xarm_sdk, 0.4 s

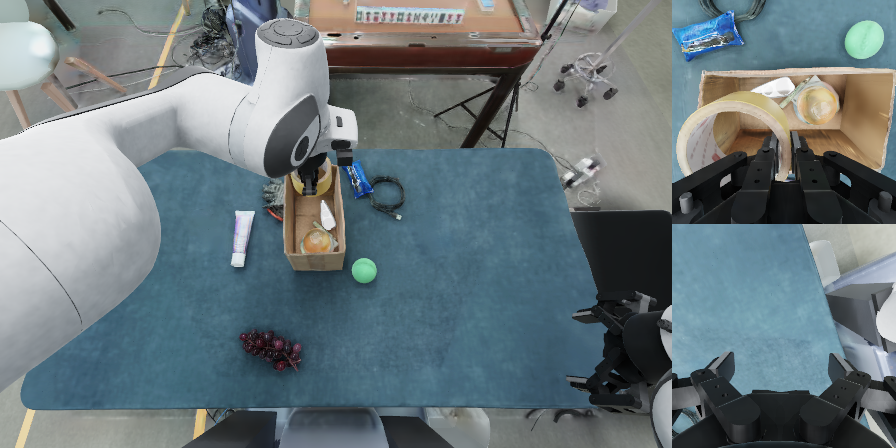R 300 -373 307, -2 3 -100, -93 37 2, 85. L 608 44 224, -1 0 -100, -100 -9 1, 10. Camera 293 -19 765, 39 1 -92, 3 -100 0
right.set_servo_cartesian([300.2, -373.4, 306.7, 178.6, 1.0, -111.9])
right.set_gripper_position(850)
left.set_servo_cartesian([607.7, 44.1, 223.8, 179.2, 0.0, -84.6])
left.set_gripper_position(98)

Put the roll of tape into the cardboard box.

right.set_servo_cartesian([300.3, -373.4, 306.7, 178.6, 1.1, -111.9])
left.set_servo_cartesian([606.2, 45.5, 131.8, 179.4, 0.0, -84.6])
left.set_gripper_position(0)
